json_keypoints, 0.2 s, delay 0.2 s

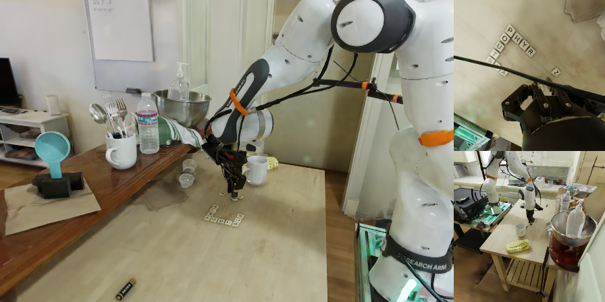R 505 -146 31, 1 2 -100, 73 -69 -1, 31. Camera 209 639 517, 36 -86 -37, -92 -40 4
{"arm": {"points": [504.1, -148.4, 151.4, 486.5, -128.1, 31.7, 523.5, -163.2, 31.1]}}

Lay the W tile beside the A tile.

{"arm": {"points": [498.0, -147.8, 139.0, 480.6, -129.7, 18.9, 516.9, -165.3, 19.0]}}
